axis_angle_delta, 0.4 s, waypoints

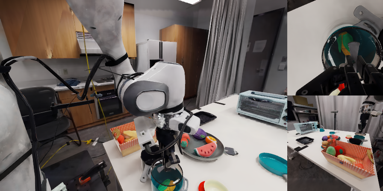R 371 -113 137, 1 1 -100, 47 88 1, 12. Camera 114 -322 486, 60 75 -28, 78 -63 -3

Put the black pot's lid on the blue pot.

position: 0.6 -0.1 -0.7; rotation: -0.63 0.77 0.02 0.3; gripper: 0.0
